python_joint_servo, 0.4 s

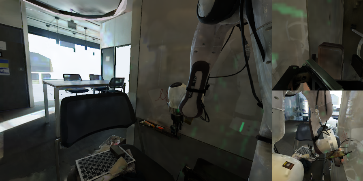R joints -6 15 -34 -148 -49 171 9, 360 -301 162, 0 -33 -94, -3 94 -33, 67. Camera 105 390 535, 68 -72 -16, -72 -69 6
arm.servo_j([-0.099, 0.270, -0.592, -2.582, -0.863, 2.981, 0.152])
arm.gripper.move(0.067)

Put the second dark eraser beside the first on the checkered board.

arm.servo_j([-0.081, 0.385, -0.620, -2.533, -0.889, 3.062, 0.212])
arm.gripper.move(0.068)
